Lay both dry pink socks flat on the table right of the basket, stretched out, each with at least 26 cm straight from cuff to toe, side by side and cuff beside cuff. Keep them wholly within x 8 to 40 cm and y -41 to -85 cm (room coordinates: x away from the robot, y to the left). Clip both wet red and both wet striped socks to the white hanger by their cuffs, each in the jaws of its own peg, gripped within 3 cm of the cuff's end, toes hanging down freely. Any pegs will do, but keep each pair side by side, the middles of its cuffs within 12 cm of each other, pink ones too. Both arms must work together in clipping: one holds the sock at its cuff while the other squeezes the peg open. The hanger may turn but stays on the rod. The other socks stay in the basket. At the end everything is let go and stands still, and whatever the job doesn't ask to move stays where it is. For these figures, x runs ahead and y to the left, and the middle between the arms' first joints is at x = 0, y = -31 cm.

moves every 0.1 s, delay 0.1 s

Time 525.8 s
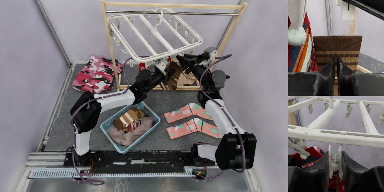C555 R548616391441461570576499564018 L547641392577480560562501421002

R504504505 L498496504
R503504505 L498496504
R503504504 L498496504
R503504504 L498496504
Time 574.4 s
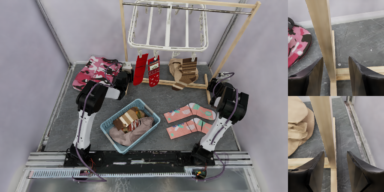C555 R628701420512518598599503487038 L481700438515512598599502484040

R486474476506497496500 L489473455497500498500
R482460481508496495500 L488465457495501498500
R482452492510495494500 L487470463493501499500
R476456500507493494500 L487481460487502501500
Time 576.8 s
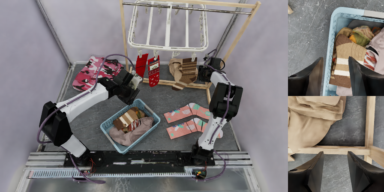C555 R606698426503570571600502493039 L490685366534586538574500433040

R497482517509498499500 L495519474486502511495
R501485514508499499500 L497515480488501510491
R502490509505500499500 L497514483490500509495
R501496504 L496511485491499508500
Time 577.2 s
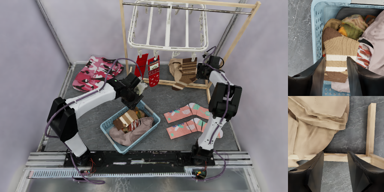C555 R605693431503565576600501495039 L492691362529591529571500429031

L494509486492499508500
L493507487492498507500
R500502499 L493507487493498507500
R500502499 L492508487493498507500
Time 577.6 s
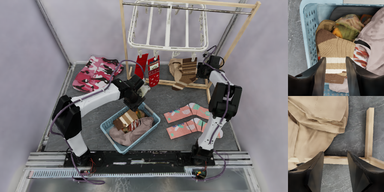C555 R605693431504564577600501495039 L494693361528593526569500427031

R500502499 L492507487493498507500
R500502499 L490505488493497507500
R500502499 L488502490494496506500
R500502499 L487501490494496506500
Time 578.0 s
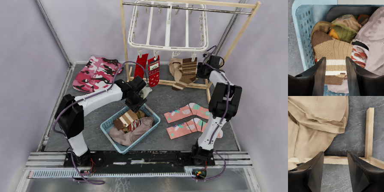C555 R605693431504564577600501495039 L495695360526593524568500426031

R500502499 L487500490495496505500
L487500490495496505500
L488501491495496505500
L489501492496497504500
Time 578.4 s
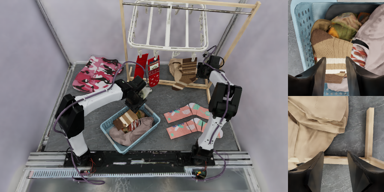C555 R605693431504564577600501495039 L495695359525594522568499427031

L492500494497497503500
L494501497498498502500
L497500499
hold
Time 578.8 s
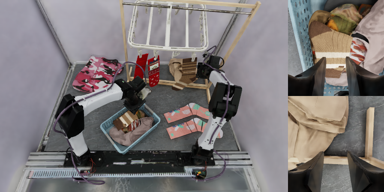C555 R605693431504564577600501495039 L492695357522596519570499428031

hold
L500500502
L500500502
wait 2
R490504509496495500482
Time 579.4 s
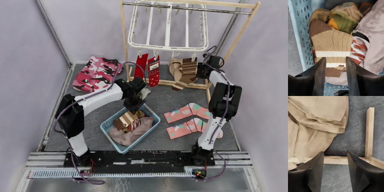C555 R605693431504564577600501495039 L492695357521596519570499428031

R479507520491491500482
R478508519491491500486
R469514518488488500484
R467519511485487500485
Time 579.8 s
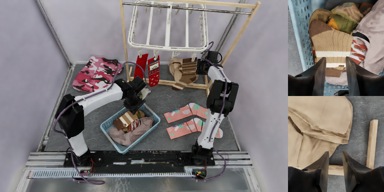C555 R601694439499568574600500501017 L492695357521596520570499428031

R474514510487489500490
R476517508488490500494
R478521500488492500495
R481519502489493500500
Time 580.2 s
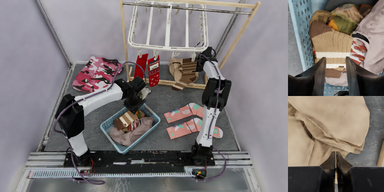C555 R595697445493574567599500510000 L493695357522596520570499428031

R484516500492494500500
R486515499493495500500
R488513497494496501500
R489509501495496501500
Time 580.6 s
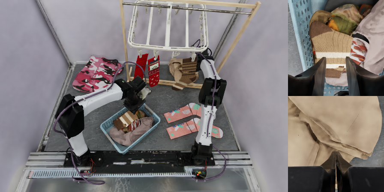C555 R592701447491578562599500514000 L493695357522596520570499428031

R489509501496496501500
R488510500496496500500
R488511499495496500500
R488510500496496500500
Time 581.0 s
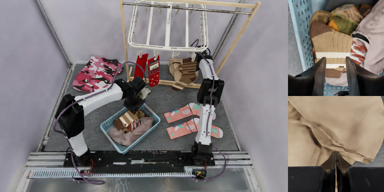C555 R590703449490579560599501516000 L493695357522596520570499428031

R490508500497497501500
R492507496496497501500
R494504495497498501500
R494502497
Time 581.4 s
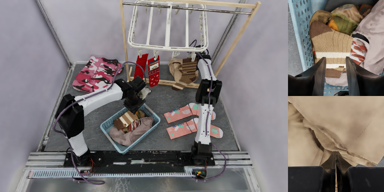C555 R589704450489580559598501518000 L493695357522596520570499428031

R494503496
R495503496
R495503496
R496503497
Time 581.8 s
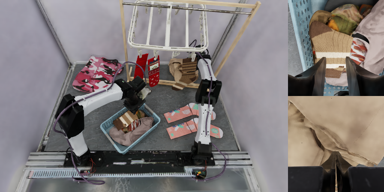C555 R589704450488580558598501518000 L493695357522596520570499429031

R497502498
R499502498
R500502498
R501502498
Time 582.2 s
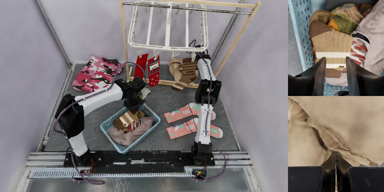C555 R588704449487580558598502519000 L493695357522596520570499429031

R501502498
R501501499
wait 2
R501503499
R501506500
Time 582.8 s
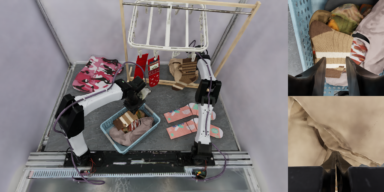C555 R588705449487581558598502519000 L493695357522596520570499429031

R501507500
R500500500
R500500500
hold
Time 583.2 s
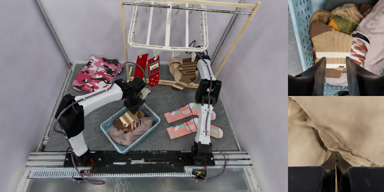C555 R588705449487580558598502519000 L493695357522596520570499429031

hold
R500503498
R500505496
R500505496
R500505496
R500505497
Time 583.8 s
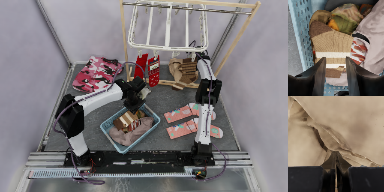C555 R588705449487580559598502519000 L493695357522596520570499428031

R501505496
R501505496
R500505496
R500505497
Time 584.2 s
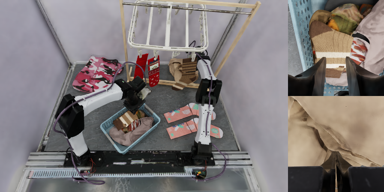C555 R588705449487580559598501519000 L493695357522596520570499428031

R500505497
R500505497
R500505497
R500505497
R505505496499500500500
R510505495
R515505495
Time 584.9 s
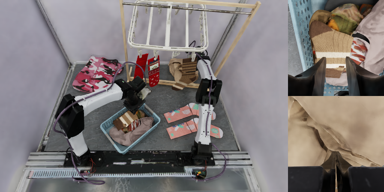C555 R588706449487579560598501520000 L493695357522596520570499428031

R519505495498499500500
R521504496
R526504495
R530504495498500499500
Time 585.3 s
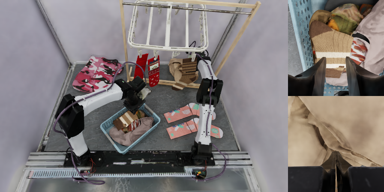C555 R588706448483579559597503523000 L493695357522596520570499428031

R533504496
R534504496
R533504496499501497500
R531504497499502497500
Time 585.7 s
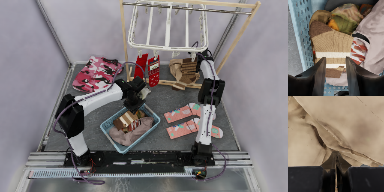C555 R592706447481579558597505524000 L493695357522596520570499428031

R529504498499501497500
R529504498499502497500
R529504498499502497500
R528504498499502497500
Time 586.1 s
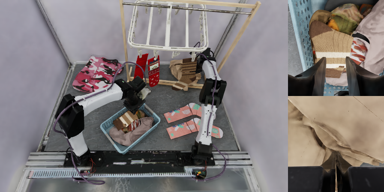C555 R595706447481579558597505526000 L493695357522596520570499428031

R525504499499502497500
R523504500499503497500
R521503500499503497500
R521503500499503497500
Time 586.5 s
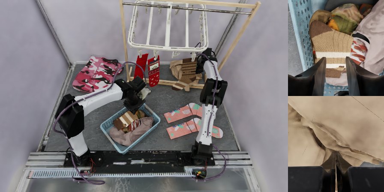C555 R596706446480579558596505526000 L493695357522596520570499428031

R521503500499503497500
R519503501500503498500
R515503501500503498500
R508503501
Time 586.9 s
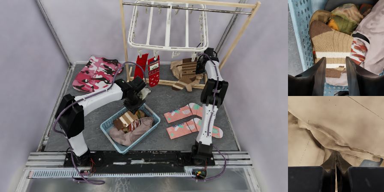C555 R600706446482580558597504524000 L493695357522596520570499428031

R502503502
R499502502
R497501502
R497500502
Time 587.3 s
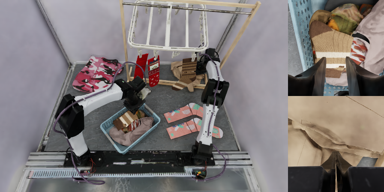C555 R602707445484580557597503523000 L493695357522596520570499428031

R496500502
R496500502
R496500502
R497499502
R498500502
R498499502
R498500502
R498500502
R498499502
R499500502
R499500502
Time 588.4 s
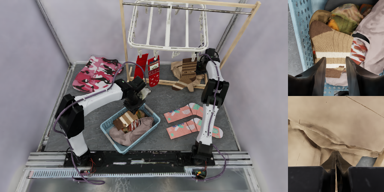C555 R602707445485580557597503523000 L493695357522596520570499428031

hold
hold
hold
hold
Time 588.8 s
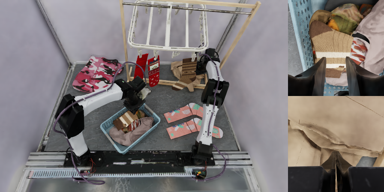C555 R602707446485580558597502522000 L493695357522596520570499428031

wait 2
R499489500501500500500
R499478502502500500500
R497471509505501500500
R495464516509502501500
R492465522512503501500
